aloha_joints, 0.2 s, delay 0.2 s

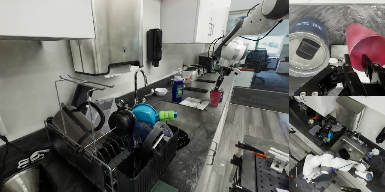R joints -53 34 -7 -97 22 128 -75, 391 -551 125, 20 12 -97, -2 99 12, 26. Camera 256 568 437, 54 -77 -34, -82 -57 -1
[-0.924, 0.593, -0.115, -1.688, 0.380, 2.242, -1.303, 0.29]

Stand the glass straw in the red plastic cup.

[-0.814, 0.290, -0.093, -2.012, 0.275, 2.280, -1.331, 0.29]
